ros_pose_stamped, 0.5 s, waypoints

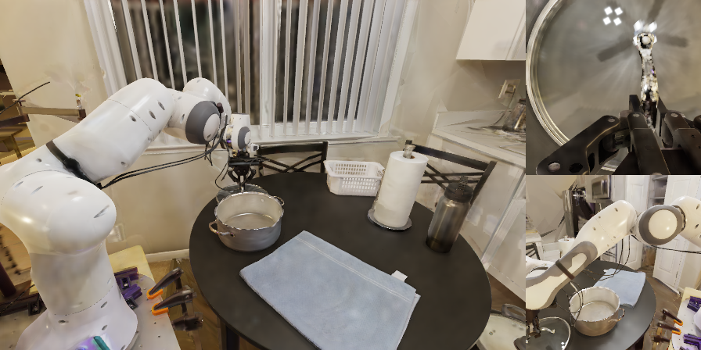R 608 454 59, 0 0 -100, -88 47 0, 15. Camera 91 -482 628, 51 75 -43, 83 -56 1
pose: {position: {x: 0.6084, y: 0.4544, z: 0.0591}, orientation: {x: -0.515, y: 0.857, z: -0.001, w: 0.001}}
gripper: {position: 0.0151}

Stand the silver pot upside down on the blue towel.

pose: {position: {x: 0.6075, y: 0.4540, z: 0.0590}, orientation: {x: -0.514, y: 0.857, z: -0.002, w: 0.000}}
gripper: {position: 0.0398}
